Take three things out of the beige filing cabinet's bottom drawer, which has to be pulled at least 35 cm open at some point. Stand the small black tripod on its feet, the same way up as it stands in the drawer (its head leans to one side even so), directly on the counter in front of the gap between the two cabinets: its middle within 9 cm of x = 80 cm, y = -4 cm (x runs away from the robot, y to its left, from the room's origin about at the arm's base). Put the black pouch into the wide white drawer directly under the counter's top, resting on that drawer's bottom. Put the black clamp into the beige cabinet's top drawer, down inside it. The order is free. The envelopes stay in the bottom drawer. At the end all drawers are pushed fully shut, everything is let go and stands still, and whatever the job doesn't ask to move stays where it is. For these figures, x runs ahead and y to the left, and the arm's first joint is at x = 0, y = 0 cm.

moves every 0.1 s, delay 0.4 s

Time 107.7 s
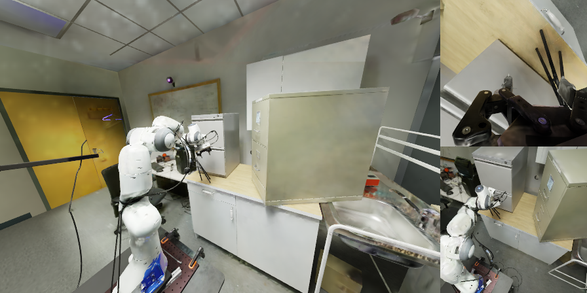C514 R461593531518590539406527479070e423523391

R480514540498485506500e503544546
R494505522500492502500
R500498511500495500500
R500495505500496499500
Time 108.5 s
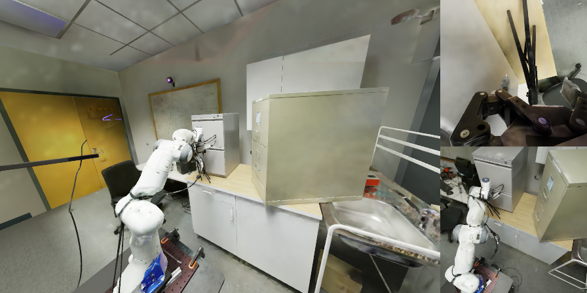C514 R441605556488595528420507440076e432544419

R502503501
R503502500
R503500499
R501499499
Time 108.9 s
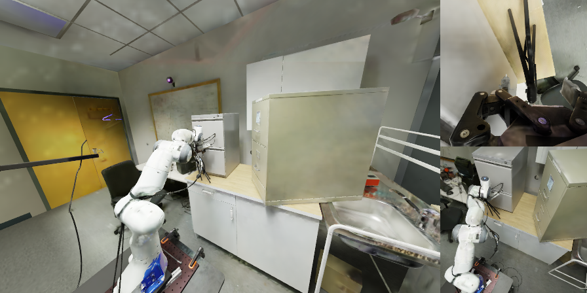C514 R440604556488596527422508438076e431545420

R500499498
hold
hold
hold
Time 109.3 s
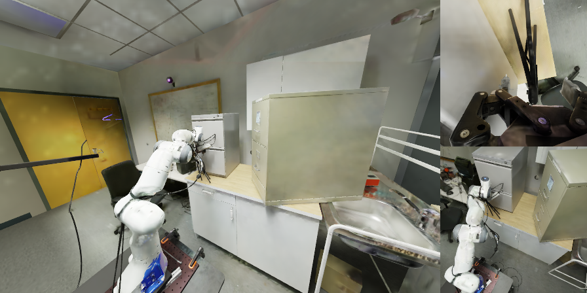C514 R440605557488596527422508438076e431546420

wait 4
R496513504503500503500
R493526510506500506500
R491535513507500507500
R490539515507500507500
R490538515505500506500
R490535516504500504500
R490532516503500504500
R491530517503500503500
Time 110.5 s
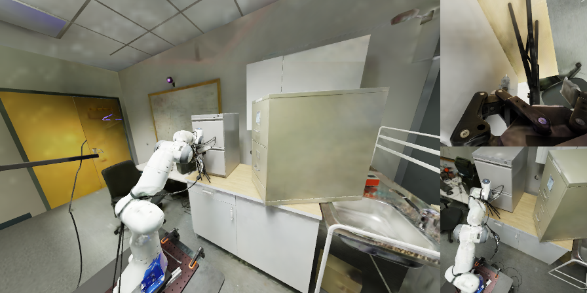C514 R439610559486594530422508438076e432546420

R493521515502500502500
R495513512
R497506511
R499501510
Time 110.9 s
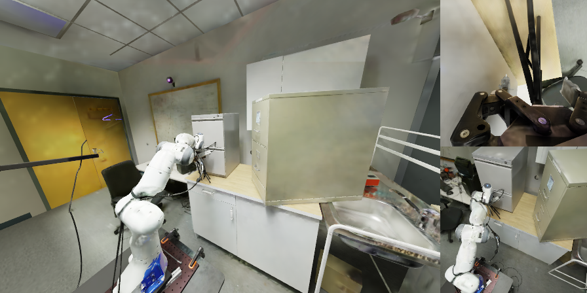C514 R437621561483593532421507439076e434548422

R500500510503500501460
R500501510503500501460
R500501509502500501460
R499502507501500501460
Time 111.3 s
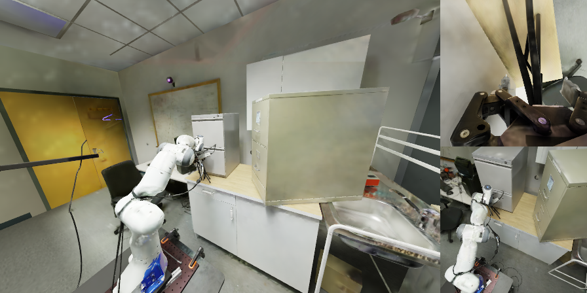C514 R436625562482593532421506438076e434550423

R499502505501500501460
R500501503501500500460
R500501501500500500460
R500501499500500500460
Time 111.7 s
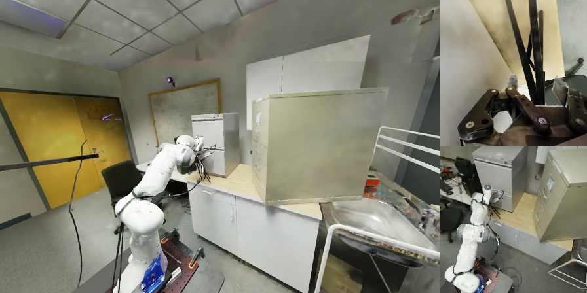C514 R436625564482593533421507439050e434551424

R500501499500500500460
hold
hold
hold
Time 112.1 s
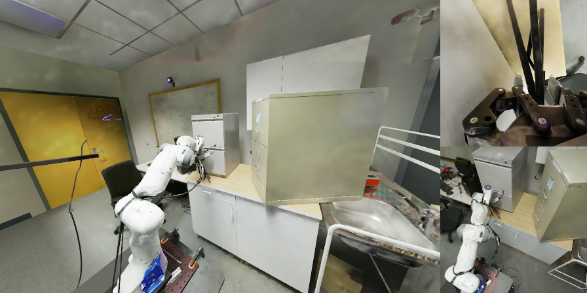C514 R436625565482592534421507439040e434552424

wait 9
R500501498
R500501498
R500501498
R500501498
R500501498
R500489498
R501477498
R507456492
R514434486500500499490
R529420474501499498490
R540416464
R551425455501499499490
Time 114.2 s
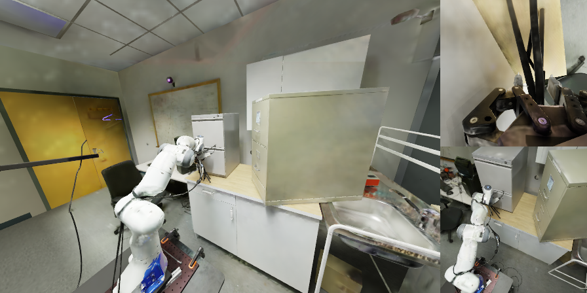C514 R436624565482592534421507439040e434551424

R556437449501499499490
R561452447
R562463448501498500490
R564473451501497500490
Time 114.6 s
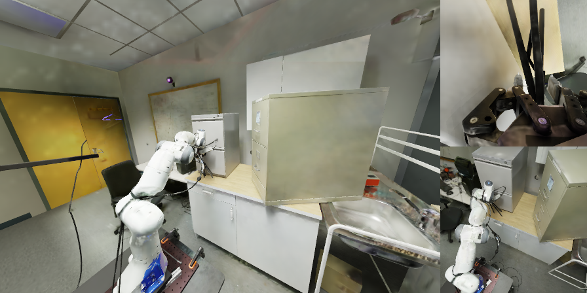C514 R444607560484592536422510439040e435545418

R565479455501496501490
R567487461500496501490
R568492466500495501490
R569500475500495502490
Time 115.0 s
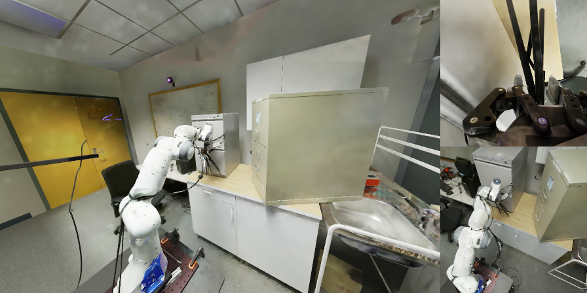C514 R466596546485592537422512439040e439537408

R571506484500496503490
R569515493500496504490
R567522500500496504490
R557527505500497503490
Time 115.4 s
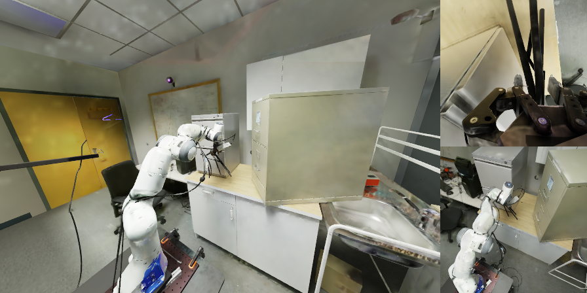C514 R488596533484592536424512437040e445537403

R549529507500497503490
R535527507
R525524507
R516517506
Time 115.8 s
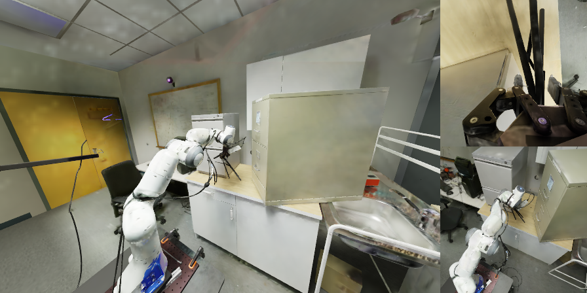C514 R508605526481592534425509434040e453544404

R511511505
R509506505
R509504505
R508506504
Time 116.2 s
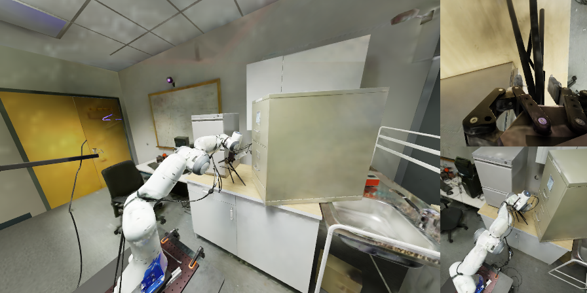C514 R517617527477592533427506432040e460556409

R507507502
R506503502
R506500500
R505498499
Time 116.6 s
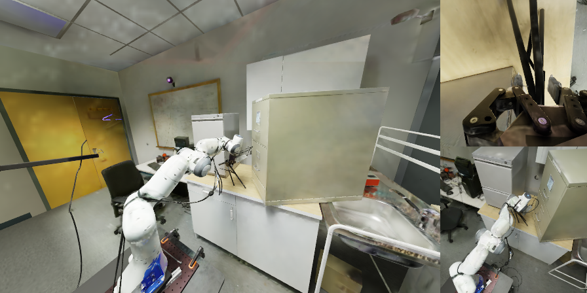C514 R517623528476592533427505432040e461558410

R505498499
R505498499
R505498499
R505498499499500498536
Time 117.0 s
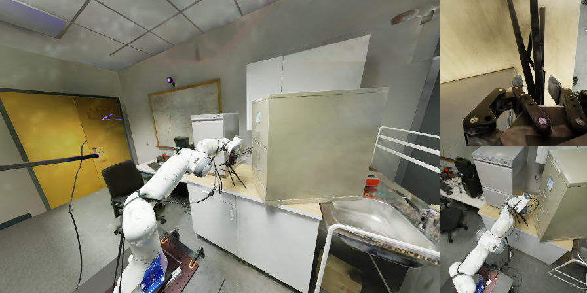C514 R518625528477591533427506432040e461559410

R504498499500500499536
R503498500500500499536
R501498501500500500529
R499498502500500501520
R498498503500500501511
R498498503
